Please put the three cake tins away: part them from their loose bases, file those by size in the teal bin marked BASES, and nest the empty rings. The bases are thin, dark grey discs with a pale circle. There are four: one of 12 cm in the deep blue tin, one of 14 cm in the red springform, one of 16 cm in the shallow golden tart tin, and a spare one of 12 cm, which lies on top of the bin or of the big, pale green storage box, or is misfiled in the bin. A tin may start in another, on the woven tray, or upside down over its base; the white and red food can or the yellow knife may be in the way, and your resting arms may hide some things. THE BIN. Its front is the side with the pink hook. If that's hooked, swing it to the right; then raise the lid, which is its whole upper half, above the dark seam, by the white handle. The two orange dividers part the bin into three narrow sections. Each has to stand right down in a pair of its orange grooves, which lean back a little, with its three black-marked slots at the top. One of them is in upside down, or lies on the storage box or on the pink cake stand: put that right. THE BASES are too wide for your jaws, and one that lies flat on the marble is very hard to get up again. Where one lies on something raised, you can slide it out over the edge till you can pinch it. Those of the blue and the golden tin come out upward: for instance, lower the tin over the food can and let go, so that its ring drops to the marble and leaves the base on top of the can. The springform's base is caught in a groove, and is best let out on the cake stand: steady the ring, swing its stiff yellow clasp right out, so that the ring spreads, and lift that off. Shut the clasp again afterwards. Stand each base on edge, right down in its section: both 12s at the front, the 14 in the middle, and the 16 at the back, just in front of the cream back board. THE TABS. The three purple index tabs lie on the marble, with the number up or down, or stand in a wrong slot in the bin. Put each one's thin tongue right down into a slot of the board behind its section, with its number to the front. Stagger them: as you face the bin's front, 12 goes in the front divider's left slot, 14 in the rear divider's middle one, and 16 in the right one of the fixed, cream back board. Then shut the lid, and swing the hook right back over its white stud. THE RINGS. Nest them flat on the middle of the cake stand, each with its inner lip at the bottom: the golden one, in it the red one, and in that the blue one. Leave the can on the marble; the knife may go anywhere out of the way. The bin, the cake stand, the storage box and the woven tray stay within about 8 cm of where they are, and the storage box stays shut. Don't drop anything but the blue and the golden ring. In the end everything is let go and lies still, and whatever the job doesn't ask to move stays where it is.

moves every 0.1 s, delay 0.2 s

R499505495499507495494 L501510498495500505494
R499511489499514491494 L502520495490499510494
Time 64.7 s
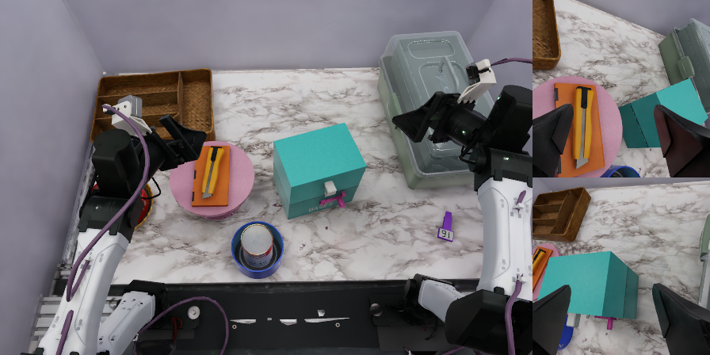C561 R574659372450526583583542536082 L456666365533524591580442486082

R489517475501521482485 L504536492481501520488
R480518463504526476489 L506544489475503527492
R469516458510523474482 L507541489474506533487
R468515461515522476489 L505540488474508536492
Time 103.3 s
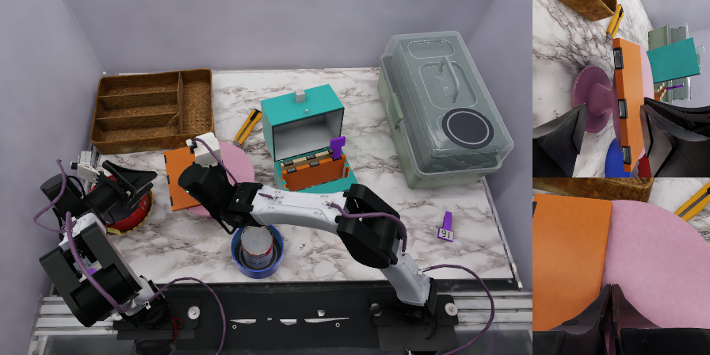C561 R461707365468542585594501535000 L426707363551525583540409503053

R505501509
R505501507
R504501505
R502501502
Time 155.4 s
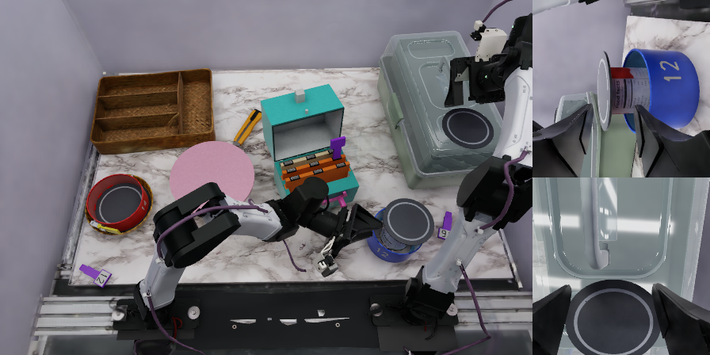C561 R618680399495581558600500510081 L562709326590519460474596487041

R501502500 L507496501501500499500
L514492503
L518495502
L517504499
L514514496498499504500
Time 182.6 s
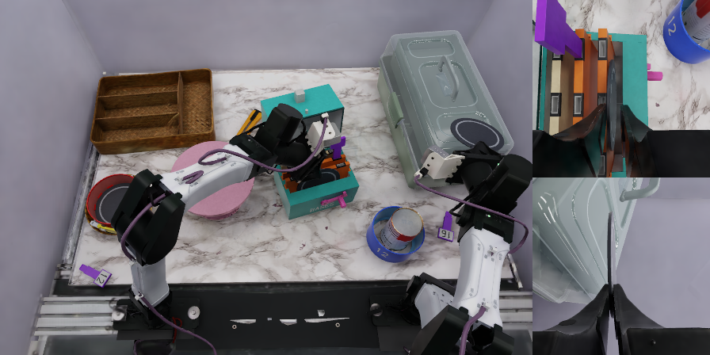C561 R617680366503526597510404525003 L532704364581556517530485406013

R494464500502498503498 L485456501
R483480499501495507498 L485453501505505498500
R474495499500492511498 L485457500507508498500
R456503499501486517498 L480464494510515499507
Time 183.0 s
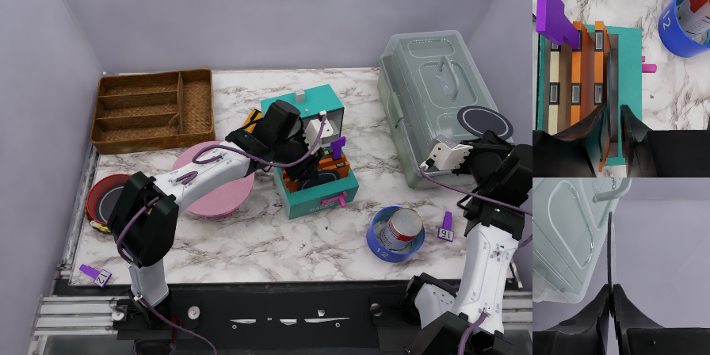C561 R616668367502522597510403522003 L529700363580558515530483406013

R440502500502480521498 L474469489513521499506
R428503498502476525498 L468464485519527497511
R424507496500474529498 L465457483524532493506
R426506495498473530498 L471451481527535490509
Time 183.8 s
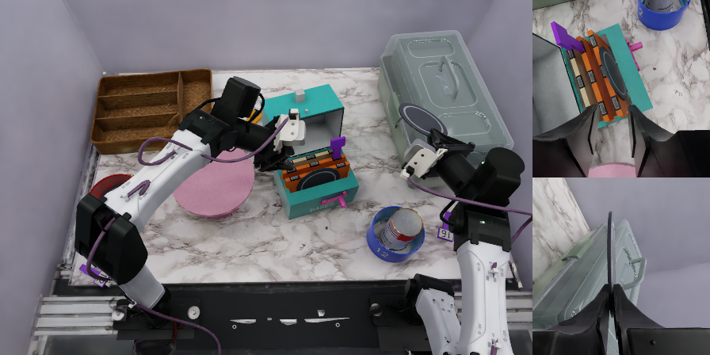C561 R582665365458511590539412529003 L514679358587550498491513401029

R431503485491469522498 L503454489523529482500
R436511485491471517498 L504463500520523483500
R442518485491473514498 L505474510516519485500
R456521489492480509498 L506488521513516486500
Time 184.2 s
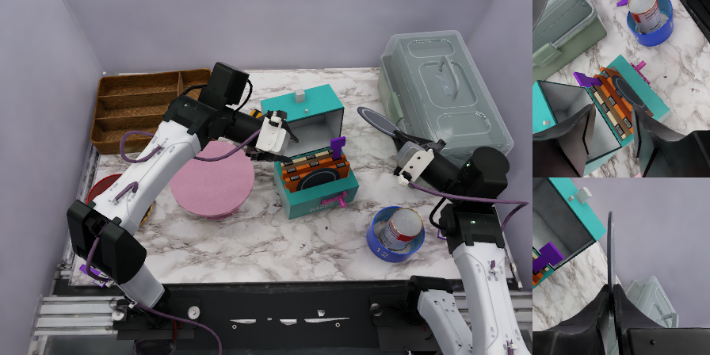C561 R561661360431501572546424545003 L514665356591538484468541415036

R468520492493486505498 L507494528512514486500
R482513496496493503498 L511499525510512488500
R491509499498496501498 L516501519508511490500
R496508501 L519503507504508493500
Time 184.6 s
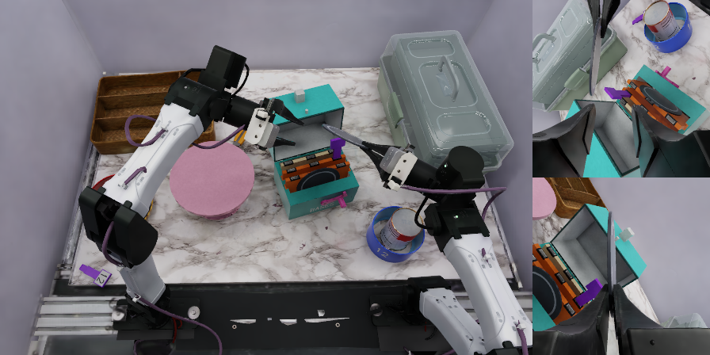C561 R548666357417500556542433562003 L516660363593530477463558427036

R498509501 L519504499500506496500
R498509502 L515503495499504497500
R499509502 L511503494497504498500
R499508502 L506505497496502499500
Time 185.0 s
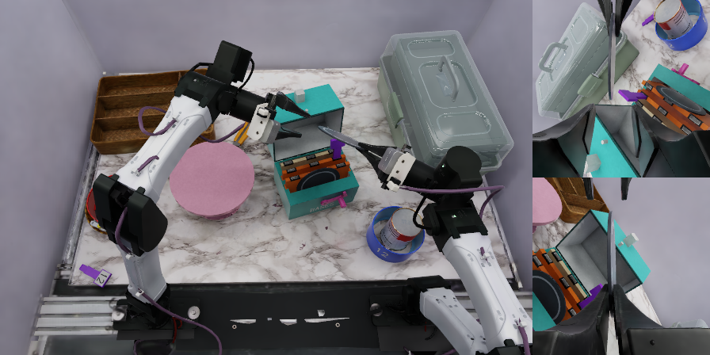C561 R546666357416499554541433562003 L519661367593527474463565434036

R499507501 L503503498496502499500
R499503500 L503503498496502499500
L502503498496502499500
L502504498496501499500
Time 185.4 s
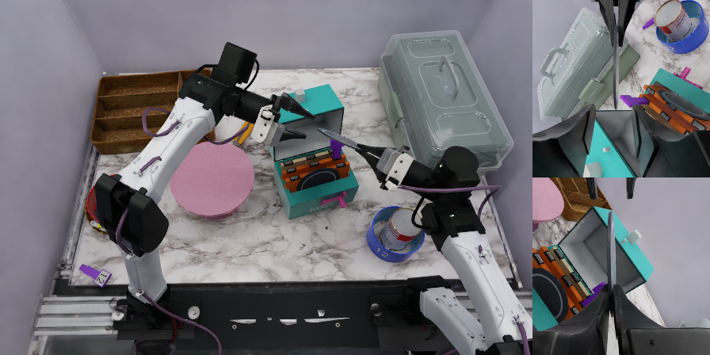C561 R546668357416500554541434564003 L521661366593526473463566435036

L502504499497501500500
L502505500
L501502500
hold
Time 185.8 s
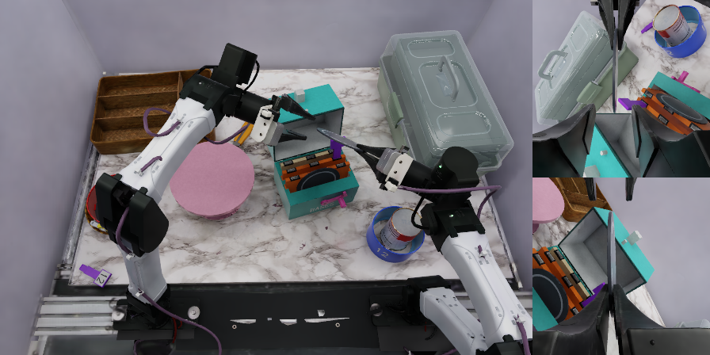C561 R546668357416500554540434563003 L521661366593525472463565433036

hold
hold
hold
hold
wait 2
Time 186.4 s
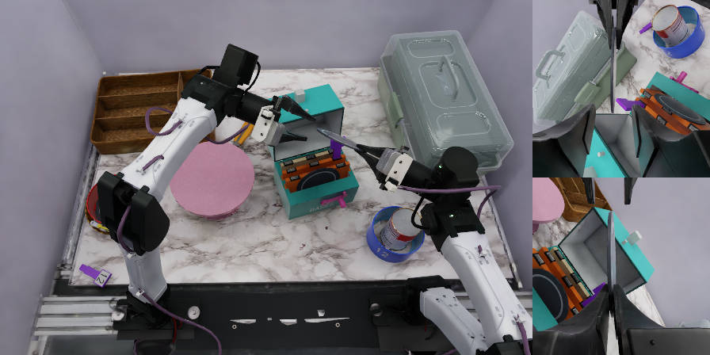C561 R546668357416500554540434563003 L522662366592525471462564433036

L500498501
hold
hold
hold
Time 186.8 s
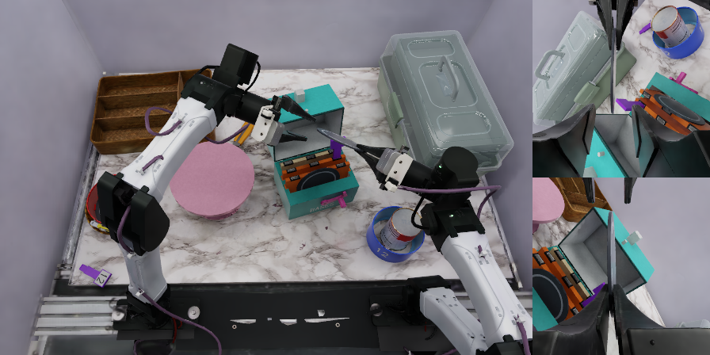C561 R546668357416500554540434563003 L522662365592525471462563433036

hold
L508500498
L516499496503500500500
L521499494503501500500
L523500494503500500500
L519504498502498501500
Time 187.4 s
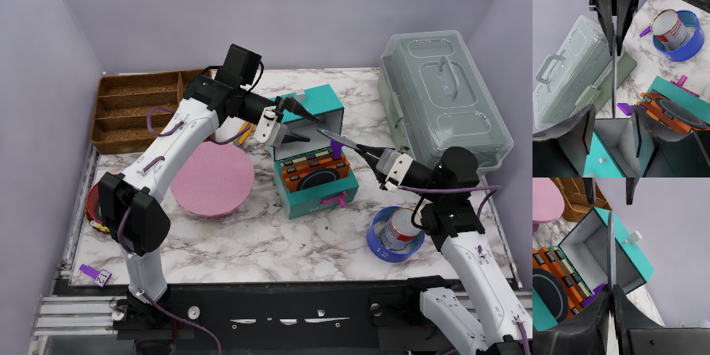C561 R546668357416500554540434563003 L524661364592524469461565434036

L517507502501496501500
L515511501500496502500
L514512500499496503500
L509508501500496502500
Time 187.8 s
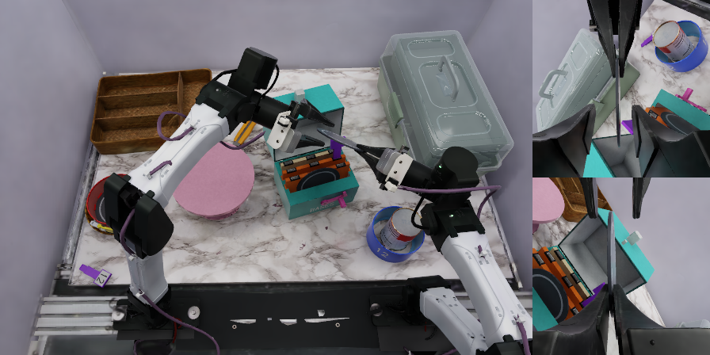C561 R546668357416500554540434563003 L531660360591524467460566437036

L504507504500496502500
L500508506500496502500
L498506507500496502500
L498506507500496502500
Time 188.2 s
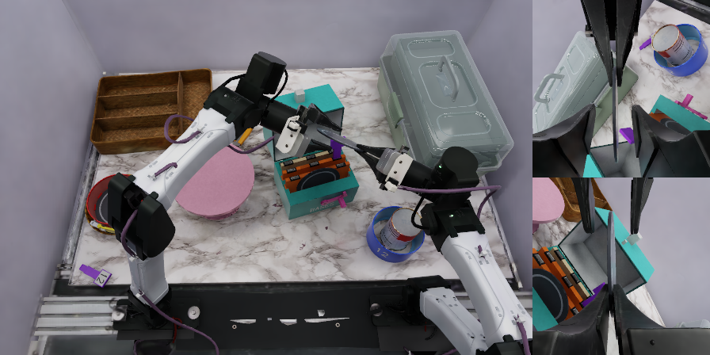C561 R546668357416500554540434563003 L534661359591524466459566437036

L498506507500496502500
L499506506500496502500
L498504504500497501500
L498500503
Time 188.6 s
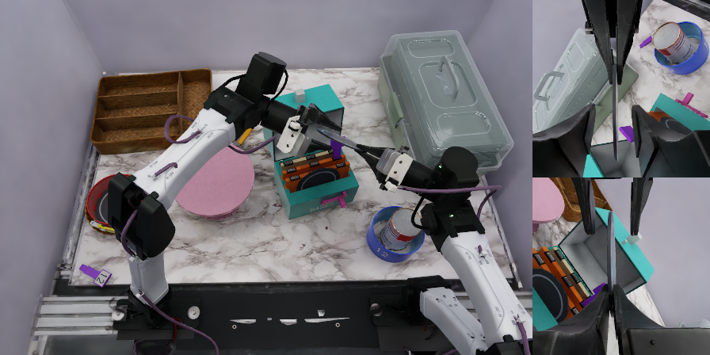C561 R546668357416500554540434563003 L534662359591525468460565436036

L498497501
L499494500
L499494498
L499495498
